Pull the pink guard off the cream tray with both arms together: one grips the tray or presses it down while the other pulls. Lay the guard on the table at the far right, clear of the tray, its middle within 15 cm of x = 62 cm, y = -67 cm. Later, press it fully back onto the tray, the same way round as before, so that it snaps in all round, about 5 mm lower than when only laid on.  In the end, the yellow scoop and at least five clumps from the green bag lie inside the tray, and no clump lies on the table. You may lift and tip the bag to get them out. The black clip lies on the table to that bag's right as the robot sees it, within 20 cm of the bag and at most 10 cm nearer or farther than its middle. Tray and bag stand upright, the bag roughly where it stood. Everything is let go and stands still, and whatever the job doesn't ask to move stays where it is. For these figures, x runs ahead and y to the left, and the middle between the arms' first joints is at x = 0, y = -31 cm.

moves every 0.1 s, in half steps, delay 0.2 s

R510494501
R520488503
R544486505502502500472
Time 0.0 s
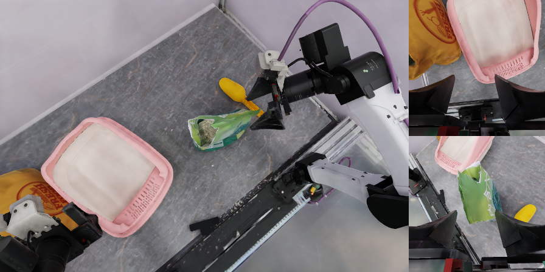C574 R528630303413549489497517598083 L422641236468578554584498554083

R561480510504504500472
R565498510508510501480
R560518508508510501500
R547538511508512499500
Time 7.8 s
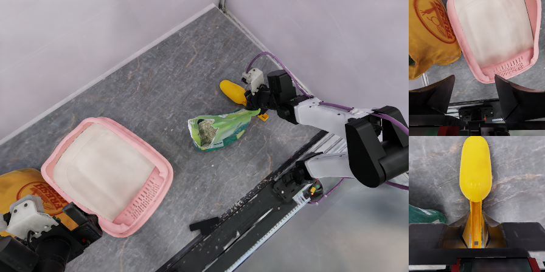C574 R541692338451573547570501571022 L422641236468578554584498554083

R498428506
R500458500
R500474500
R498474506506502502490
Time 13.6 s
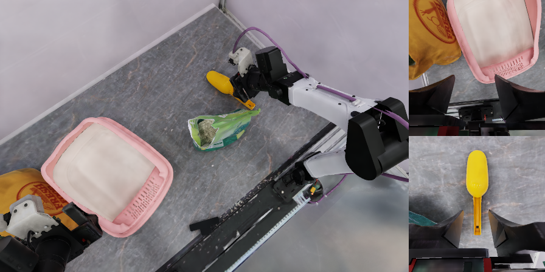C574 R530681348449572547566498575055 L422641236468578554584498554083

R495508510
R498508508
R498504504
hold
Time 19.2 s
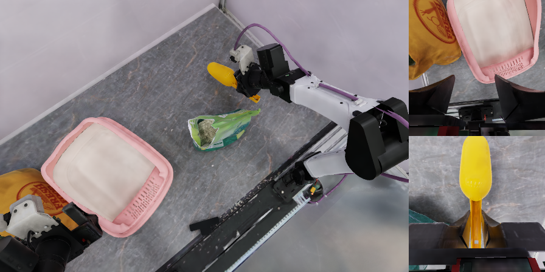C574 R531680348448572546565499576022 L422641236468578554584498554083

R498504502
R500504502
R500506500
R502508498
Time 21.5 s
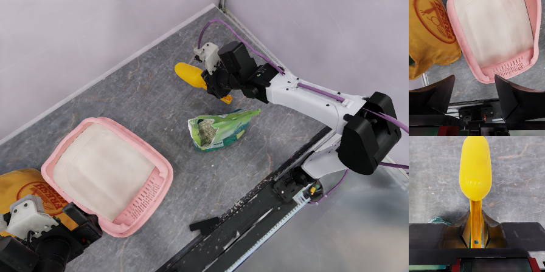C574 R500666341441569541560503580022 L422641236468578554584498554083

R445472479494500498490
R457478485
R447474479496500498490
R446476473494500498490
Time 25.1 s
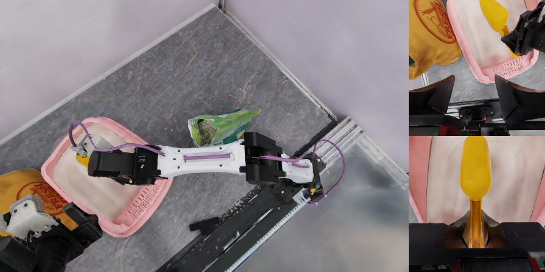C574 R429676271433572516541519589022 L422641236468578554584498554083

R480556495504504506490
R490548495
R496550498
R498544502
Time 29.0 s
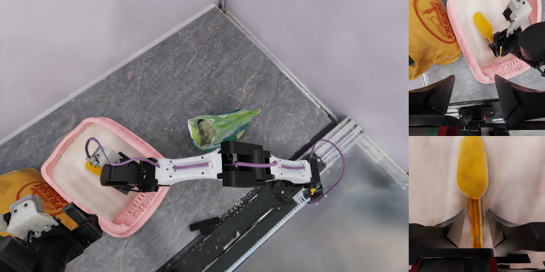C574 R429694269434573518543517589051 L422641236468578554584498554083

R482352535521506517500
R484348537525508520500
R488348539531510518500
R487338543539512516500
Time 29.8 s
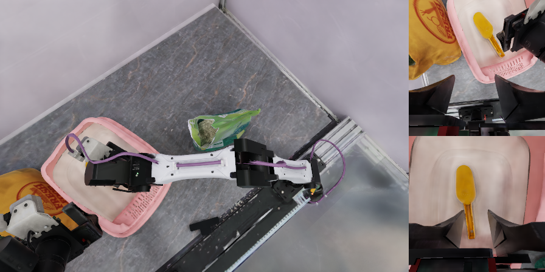C574 R427674277434566536549501587052 L422641236468578554584498554083

R496362538535512516500 L499514510494496496460
R498380532531510516500 L499512512496496496460
R513400547533512510500 L497522522491490491460
R520390563539514511500 L496538536485484487478
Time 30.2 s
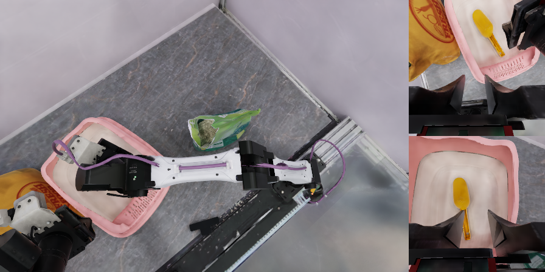C574 R427664281434558548552490585052 L423643237469580552584497554022

R517394555533512512500 L494536534485486487500
R524406560525508516500 L494540538483482485500
R530422564517506519500 L491538540483478485500
R532434564513504519500 L491546552479476481500
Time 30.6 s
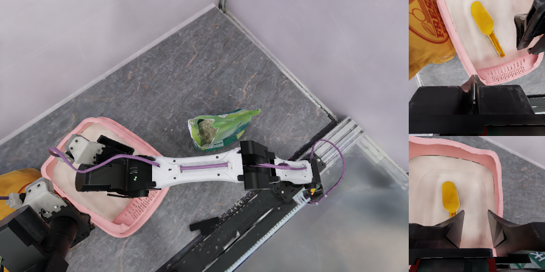C574 R430661286437553557554477581052 L422651242473586543582496558000

R518428563509506523500 L495562554473474478500
R503422550507506522500 L497564546473474476500
R496426538507504520500 L499554540475474480500
R493428520505502518500 L500536528481478485500
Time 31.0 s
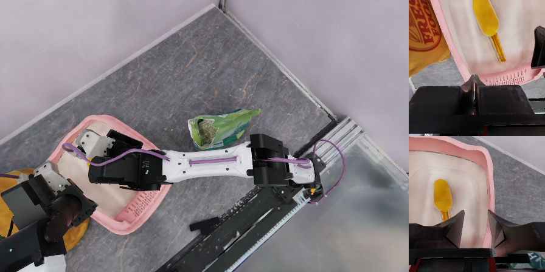C574 R435662292438552559555475580052 L421661251479593530575496566000

R493430512505500516500 L503526522483482487500
R495428510505502516500 L503522514485484489500
R495428510503502516500 L503520512485486489500
R495432510503502516500 L505520508485488489500
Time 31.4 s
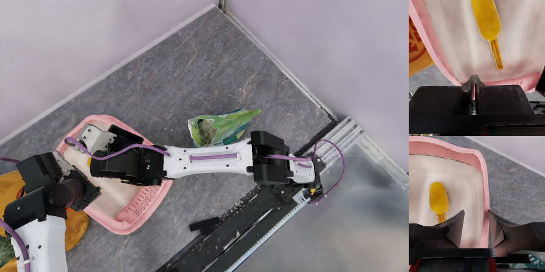C574 R435662294438551560555474579052 L420667257484596521569496572000

R495444510503502514500 L506516506487490491500
R496464508501502510500 L506512502488492493500
R496486508 L508510502490492493500
R498502506 L508510502488494493500
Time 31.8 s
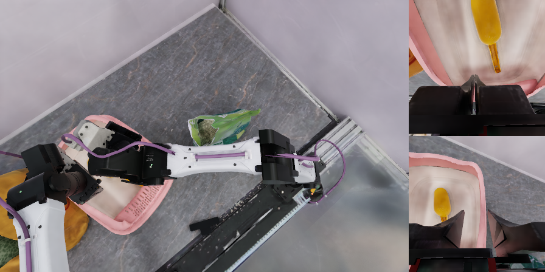C574 R434653294434545560557478579052 L419671260487598515566497575000

R498506504 L506510504488494493500
R498510500 L506510502488494493500
R498512498 L508506497490496493500
R500516498 L508502493492496496500
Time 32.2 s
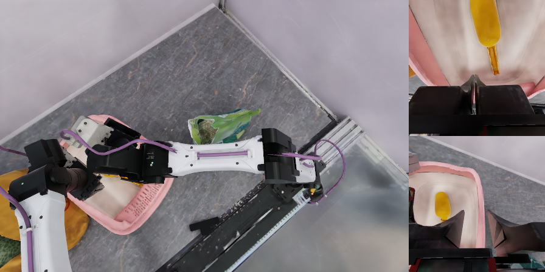C574 R434651295434544561558478579052 L419672261488598513564498577000

R500518498 L508498493494498496500
R500518498 L508496493496498498500
R500518498 L508496493
R500518498 L508496493496498498500
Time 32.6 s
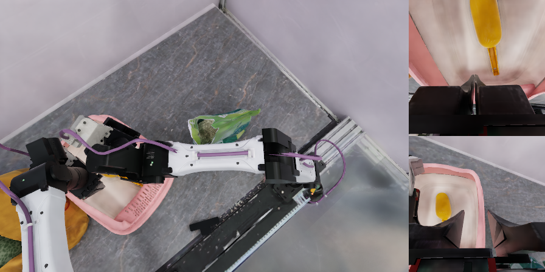C574 R434651295434544561558479579052 L419673261489599511564498577000

R500518498 L506496494
R500518498 L504496496
R500514498
R502508498
hold
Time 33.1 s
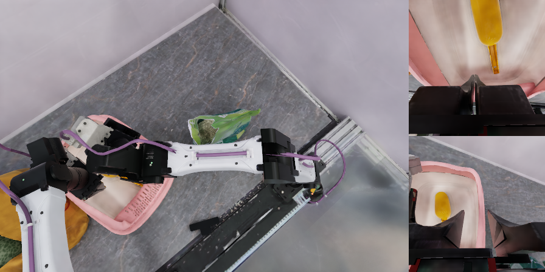C574 R434653295435545561558478579052 L420672261490599510563499578000

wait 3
R502500504 L502518504
R503502508 L501536508
R509518517 L503556510
R513532523500500498500 L503576508
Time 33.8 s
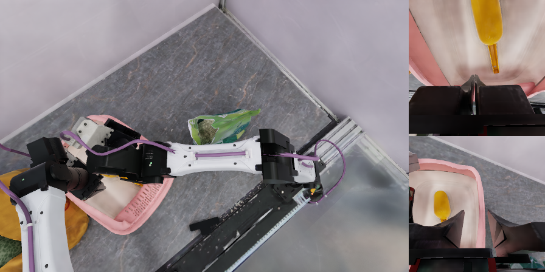C574 R434653295435545561558477579052 L420673261490599510563498577000

R513544523 L506588506
R507532518 L503590510
R501524512501498510500 L499584512
R500522506501496510500 L497576510
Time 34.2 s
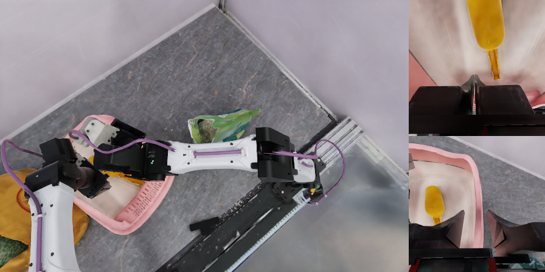C574 R437662298438548562558474577052 L422683262491599508563499577000

R498506506499496510500 L496554506
R494498508499496512500 L496548502
R493498510499496512500 L498544500
R498504508499496510500 L498542498
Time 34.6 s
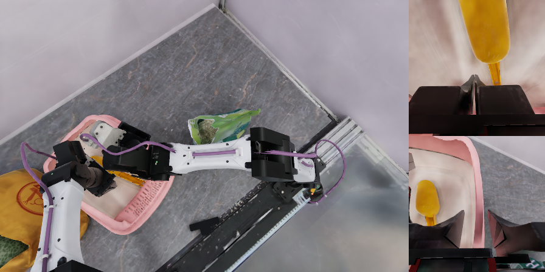C574 R438668299438548562558474577052 L421691263490599509563499577000

R500506506499496508500 L500540494
R498500504499496508500 L500536494
R498500504499496508500 L501532492
R498498504500496506500 L501530492
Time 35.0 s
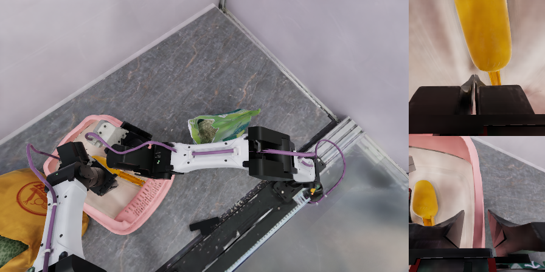C574 R438671300437547562558475578052 L421695264490599511563498577000

R500502504500496506494 L503530490
R500504506500496506494 L503532490
R500504504500496506495 L503528488
R498500504500496504491 L503524490
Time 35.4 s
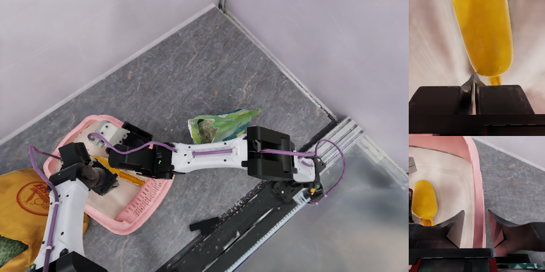C574 R438673300437547562558476578047 L421697264490599511563498577000

R496494504500496506491 L503520488
R496494502500496504485 L503520488
R498494502500496504490 L503520488
R500496502500496504493 L503520488
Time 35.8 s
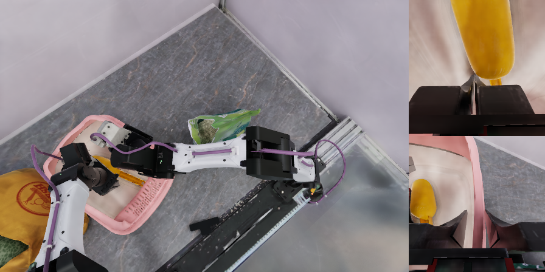C574 R438673300437546562558476578036 L421697264490599511563498577000

R500496502 L503518488
R500492502 L503518490
R502494502 L503518490
R504496502500500500471 L503520488
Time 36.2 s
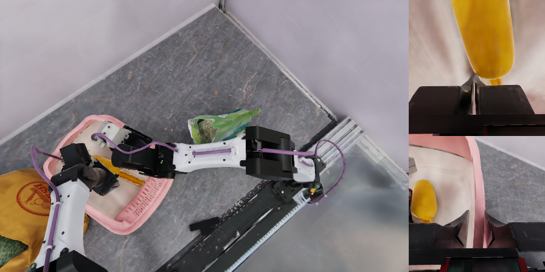C574 R437674300435545561557477579030 L421697264489599511563498577000

R504496502500502498471 L503518488
R504496500500502498482 L503518488
R501498488500496496487 L501518488
R499500488500496498487 L501518488
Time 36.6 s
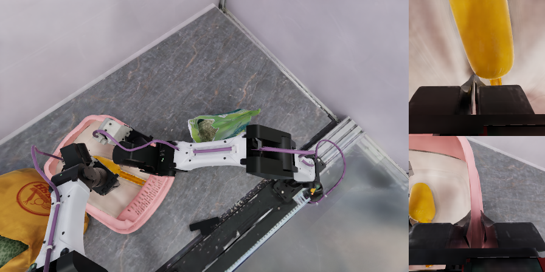C574 R438673302436545562559478577014 L421697264490599512563497577000

R501498490500496498487 L501518488
R501500492 L501518488
R502498494 L501518488
R502498494 L501518488
R502498494 L501518488
R502498494 L501518488
R502498496 L501520488
R502500496 L501520488
R502500496 L501518488
R502500496 L501518488
R502500496 L501520488
R502500496 L501518488
R500500496 L501518488
R500500496 L501518488
L499518488
L499520488
R500490496 L499518488
R500480496 L499518488
R498468496 L499518488
R496458498 L499518488
R492450498 L497518488
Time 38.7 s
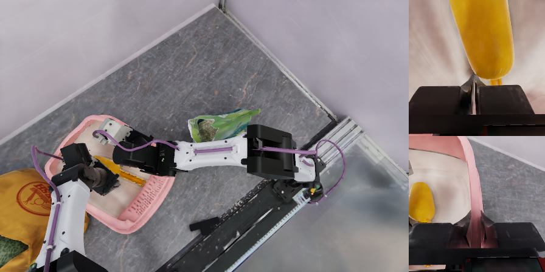C574 R439673302436546562559476577015 L422697264490599512563497577000

R488440499 L497518490
R484436499499500508490 L495518490
R484434501501500510490 L495518490
R482436501501500512490 L493518490
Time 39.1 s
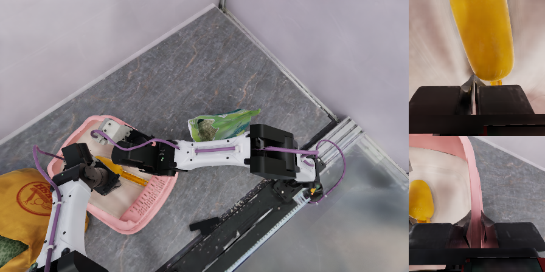C574 R441672302438549562557474578015 L423697264491599512564497577000

R480436501501500514490 L493518490
R480438501501500516490 L493518490
R478440501501500516490 L493518490
R480444501501500516490 L493518490
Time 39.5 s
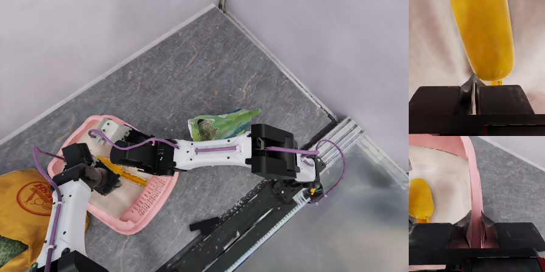C574 R441671302439550562556473578015 L423697264491599512564497577000

R478454503499502514490 L493518490
R480470503499502514488 L493518490
R483482511497508514488 L493518490
R487488519497512516488 L493518490
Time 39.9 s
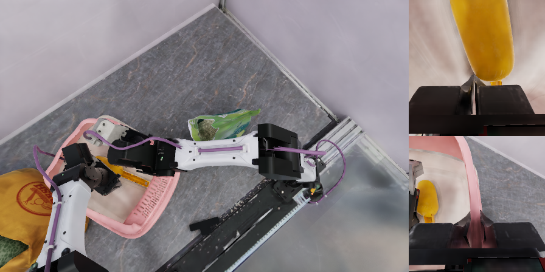C574 R440666299435549558552472581014 L423697264491599512564497577000

R489490519497512514490 L493518490
R489492519499512514490 L493518490
R491496517499510510490 L493518490
R495500518500508506490 L493518490
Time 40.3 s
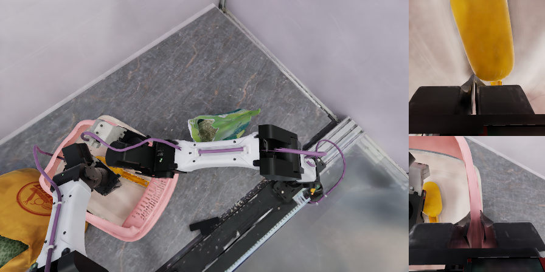C574 R439664299434548559554475581014 L423697264491599512564497577000

R499506512 L491518489
R500514506 L493518490
R502518500 L493518490
R500518496 L493518490
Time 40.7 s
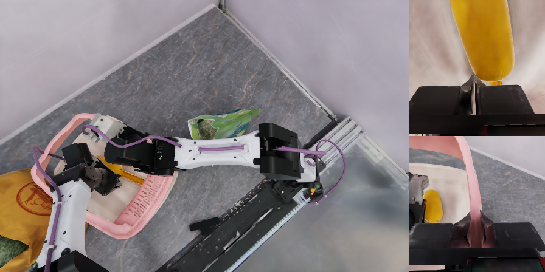C574 R438662301435544561558478578014 L423697264491599512564497577000

R500518496 L493518490
R502514496 L491518489
R502506496 L493518490
R502502496 L493518490
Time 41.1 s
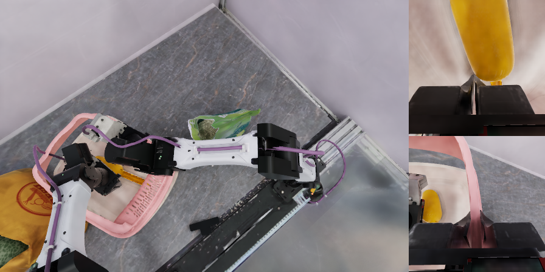C574 R438664301435545561558477578014 L423697264491599512564497577000

R502500496 L493518490
R502500496 L493518490
R502500496 L493518490
R502500496 L493518490
R502502496 L493518490
L493518490
L491518489
L494494494
L498472498500500502500
L506442498
L512414499502502504500
L512404501504502504500
L514382505510504507500
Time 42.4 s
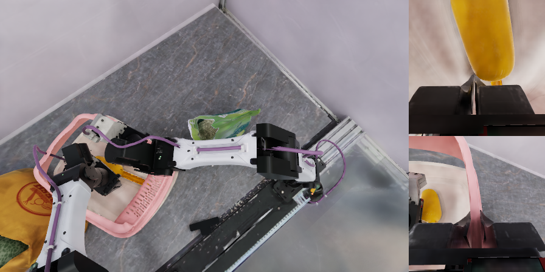C574 R438664301435546561558477578014 L423696263492599509564498577000

L512368503512504507500
L510378501512504507500
L499378492510502507500
L489380481506502506500
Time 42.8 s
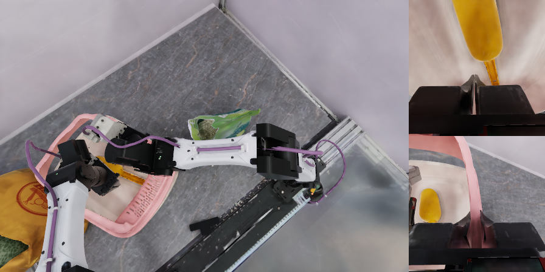C574 R438664301435546561558477578014 L425685264490599512565497576000

L485390479506502504500
L482384475506504504500
L474380466506504504500
L474388466506504504500
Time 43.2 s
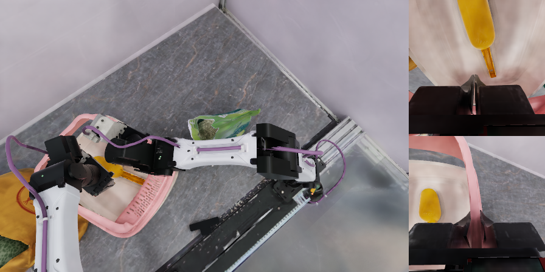C574 R438664301435546561558477578014 L425674263489598513566497575000

L474382464509508509500
L478380461511512511500
L478380463513514513500
L472374462517518517500
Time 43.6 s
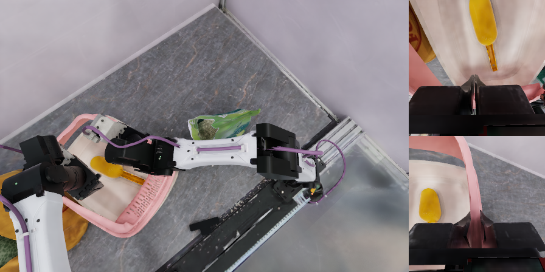C574 R438664301435546561558477578014 L421663261487598515566497575000

L470374460519520521500
L472380460519522521500
L472376462522524525500
L472374462524526528500
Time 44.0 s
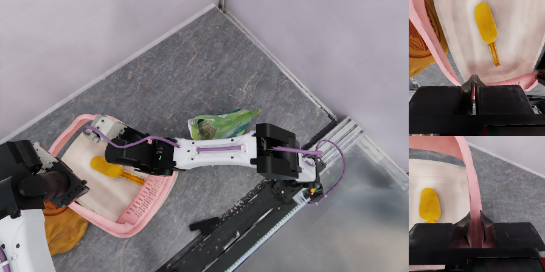C574 R438665301436546561558477578014 L417650258482596523571497570000

L478392467521522523500
L478392469523522523500
L480392471523524523500
R502482504 L480394471523524523500
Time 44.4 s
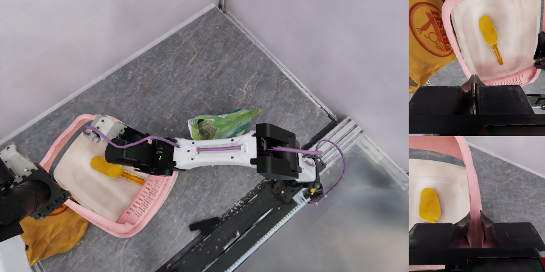C574 R438665301436546561558477578014 L412638254475591532577499564000

R501466508 L484392471525524524500
R510456535500506502490 L492404475523522519500
R514440559498510504490 L497416478521520515500
R519424583498514508490 L499426482517518513500
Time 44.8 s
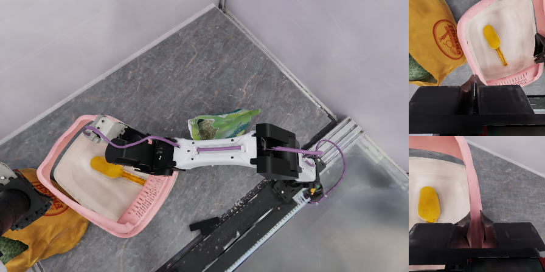C574 R439666301437548561556475579014 L408628251470586540581502558000

R522420600497518510490 L503438486515516511500
R526424602497518510490 L507444486513512509500
R524434592495516510490 L509450489513510509500
R525448586496514508490 L509452489514508507500
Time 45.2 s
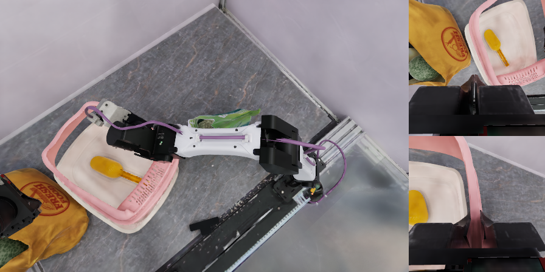C574 R444661316443550565563476574014 L406625250469584544584503554000

R527456586494514508490 L509452489514508507500
R527456584496514508490 L509452489514506507500
R527456586495514510490 L509452491514506507500
R529456588495516510490 L509452491514506507500
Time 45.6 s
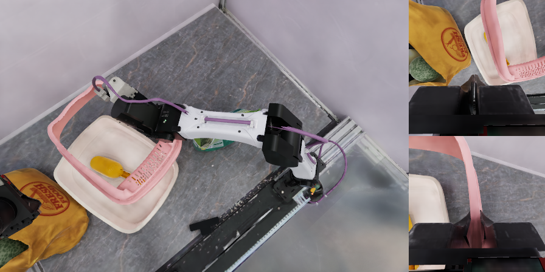C574 R449660329449552568568477569014 L406624250470584544585503553000

R527460584495514510490 L509456491512504507500
R533462584495514510490 L506470492508504504500
R535470584495514510490 L504492496
R537476580494512508490 L500508502
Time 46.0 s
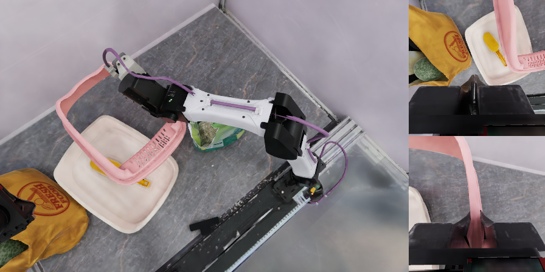C574 R454658340453553570573478565014 L408618249467580550586503552000

R541476581496512508490 L496514504
R543474579496512508490 L496512504
R541476575496510508490 L496512504
R547478573498508506490 L496512504
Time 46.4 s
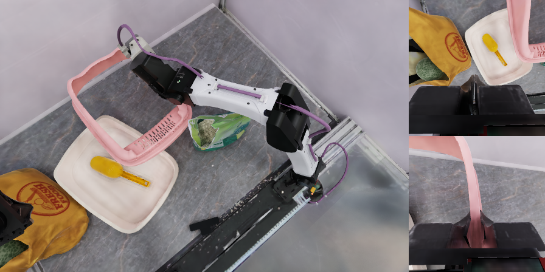C574 R463660354459556572578481560014 L408617248468580551586503551000

R552478571498508506490 L496510504
R554478568498506504490 L496510504
R560482564500506504490 L498506502
R564484562500506504490
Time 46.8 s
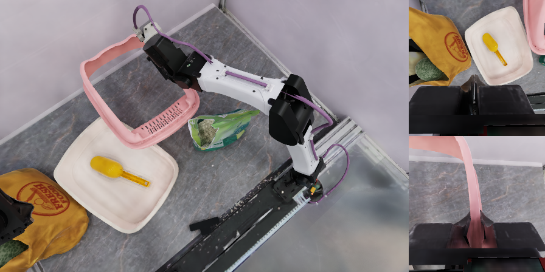C574 R470660363462558572581482556014 L408618249468581550586503551000

R565486556
R562484558502504504490
R560484558504504506490
R560486558506504506490
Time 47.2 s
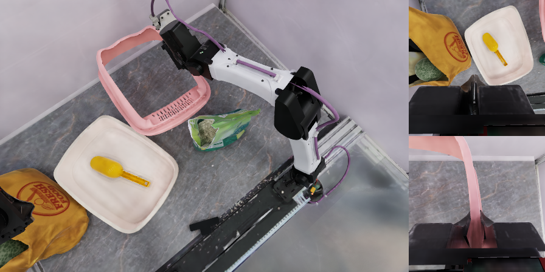C574 R481663372467561572583482553014 L408618249468581550586503551000

R563488556506504506490
R565488556508502506490
R565486556510502507490
R565486556512502507490
